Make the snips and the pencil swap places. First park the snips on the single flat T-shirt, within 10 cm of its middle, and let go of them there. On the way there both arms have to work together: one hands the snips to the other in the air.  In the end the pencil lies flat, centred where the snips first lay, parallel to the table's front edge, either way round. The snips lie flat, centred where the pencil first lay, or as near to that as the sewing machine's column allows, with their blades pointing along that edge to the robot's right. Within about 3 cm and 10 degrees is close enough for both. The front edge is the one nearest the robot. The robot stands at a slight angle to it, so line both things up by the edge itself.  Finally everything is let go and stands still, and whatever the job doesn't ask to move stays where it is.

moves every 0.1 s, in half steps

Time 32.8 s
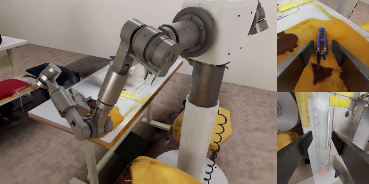C530 R516648543469594516416465541046e591618568 L450659469565571528540500408031e452627397

L500500500500500500460
L500500500500500500479
L500500500500500500479
L500500500500500500479
L500494500
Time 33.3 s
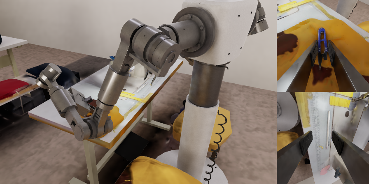C530 R516648543469594516416465541046e591618568 L450659469565571528540500408022e451627397

L500488500
L497478495
L491470490
L487466487
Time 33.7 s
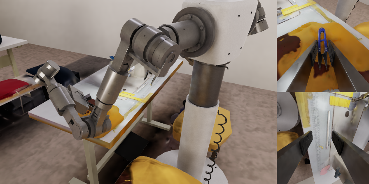C530 R516648543469594516416465541046e591618568 L448654468565571528540500408022e450625397

L486462483
L491478490
L498496499
hold
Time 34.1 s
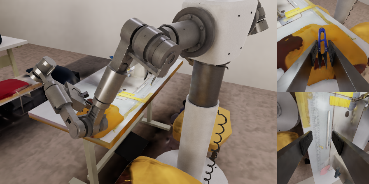C530 R516648543469594516416465541046e591618568 L446650466564571528540500408022e447624397

hold
L501498504e497498503
L506492515499502502490e490494509
L515486527497506503490e481486517
L522480540495510505490e473478525
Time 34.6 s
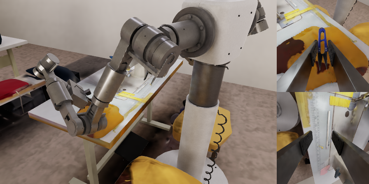C530 R516648543469594516416465541046e591618568 L449648470564573524537498407022e445622399

L529476547492512508490e466472532
L536474549492512510490e461466538
L544472549492514510490e460462540
L551474544489514513490e459456544
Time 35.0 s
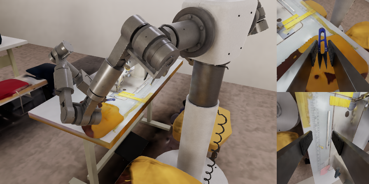C530 R516648543469594516416465541046e591618568 L458643480561579513528494404022e437614407

L554476537487514513490e459450544
L557480526489514513490e461448544
L557484516487514515490e464448541
L554490504487512513490e466448541
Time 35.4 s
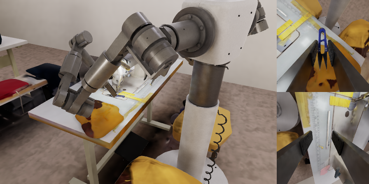C530 R516648543469594516416465541046e591618568 L471639485553585498520486403022e429604416

L550494495487510513490e471450533
L542500488487508513490e477454532
L534502486488508511490e482460527
L527502483490506509490e484466520
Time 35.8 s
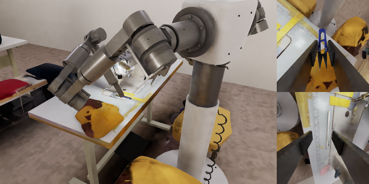C530 R516648543469594516416465541046e591618568 L480639483545589487516478404022e424595423

L519502485494504508490e489474513
L510502491e494486508
L503500497e499496502
hold
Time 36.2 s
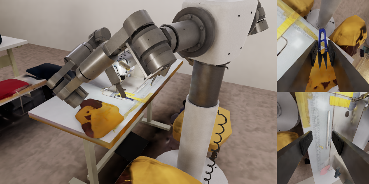C530 R516648543469594516416465541046e591618568 L482639481542589485515476404022e423592424

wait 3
R500500498e500500500
R492500494497504503500e500500500
R485498487494508508500e499498502
R481494480492510510500e498498500
R475492473491514512500e496496499
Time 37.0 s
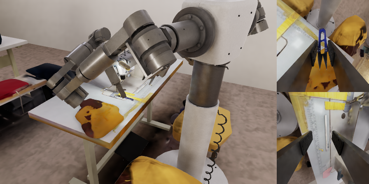C530 R512647540464592514422463550046e591618568 L482639481542589485515476404022e423592424

R470492468489516515500e494494501
R468490460488518517500e494494501
R467488454484520518500e492494500
R465488448479520517500e492494502
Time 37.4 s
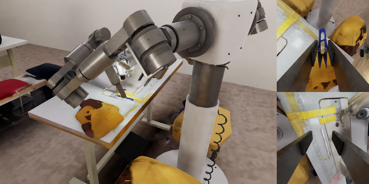C530 R505645531454588509436460566046e590617568 L482639481542589485515476404022e423592424

R465486445475522518500e492494502
R468484440473522518500e494494501
R471484437473520517500e492494502
R473484435471520515500e492492502
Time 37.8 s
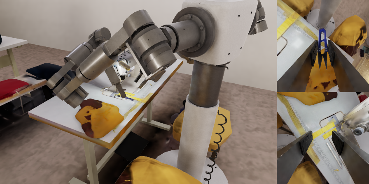C530 R498641518444583500454469583046e588615568 L482639481542589485515476404022e423592424

R476484432468520514500e492492502
R482486432468518512500e492492502
R487486433467516510500e495494503
R489486435467516508500e492494502
